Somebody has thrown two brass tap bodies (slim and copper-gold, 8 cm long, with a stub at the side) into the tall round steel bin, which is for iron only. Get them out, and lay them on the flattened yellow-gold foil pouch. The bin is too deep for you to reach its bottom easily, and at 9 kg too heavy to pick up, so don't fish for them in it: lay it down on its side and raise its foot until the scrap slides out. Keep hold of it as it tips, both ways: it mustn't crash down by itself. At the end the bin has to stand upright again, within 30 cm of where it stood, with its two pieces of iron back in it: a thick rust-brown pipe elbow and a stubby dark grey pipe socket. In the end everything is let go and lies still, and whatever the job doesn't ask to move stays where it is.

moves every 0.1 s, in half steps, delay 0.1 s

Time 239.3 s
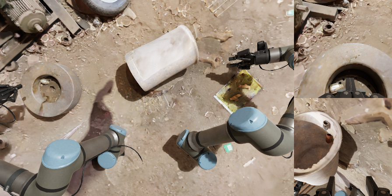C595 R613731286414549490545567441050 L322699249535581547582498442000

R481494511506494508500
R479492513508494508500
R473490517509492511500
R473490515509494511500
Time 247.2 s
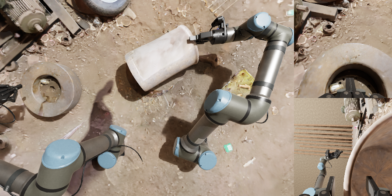C595 R547707311401500489500600500049 L322699249535581547582498442000

R500500500500500500460
R500500502500500500469
R500500502500500500485
R500500500500500500492
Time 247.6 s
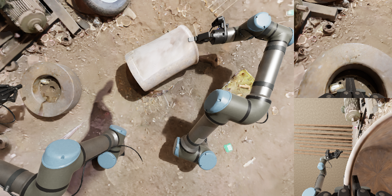C595 R547707311401500489500600500008 L322699249535581547582498442000

R500500500500500500493
R500500500500500500493
R500500502500500500493
hold
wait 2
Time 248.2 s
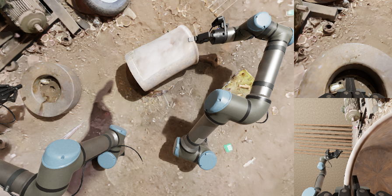C595 R547707311401500489500600500007 L322699249535581547582498442000

hold
R498498500
R498496500
R496494498
R494492498500500498493
R492490498
R490488495502500496493
R488484493
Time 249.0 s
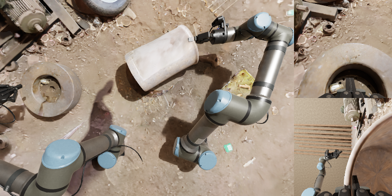C595 R547707311401501489501600500007 L322699249535581547582498442000

R486482491502500496494
R482480491502500494494
R481476489504500494493
R479474489504500492493
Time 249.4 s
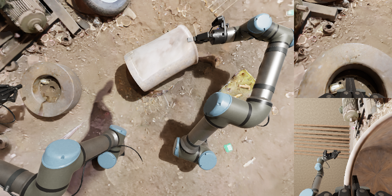C595 R545705310401504490504600502007 L322699249535581547582498442000

R477474489504498494494
R475472487502498492494
R475472487504498492494
R475472485504500492494
